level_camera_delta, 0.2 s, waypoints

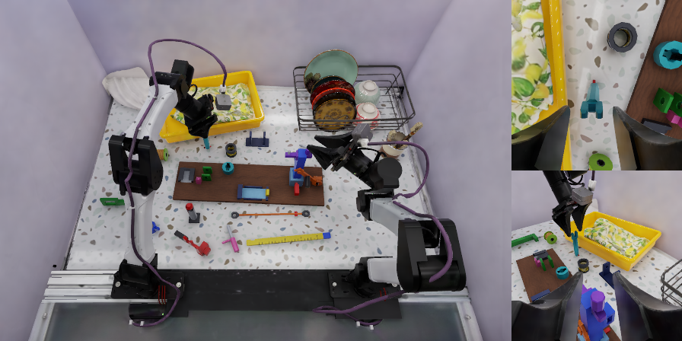R 164 721 490, -79 -20 59, 60 1 80, 32. L -162 852 632, 49 86 14, 23 2 -97, 46. Camera 966, 0 87 49, 100 -1 0

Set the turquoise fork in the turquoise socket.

R500500500500500500501 L497513498497500502499
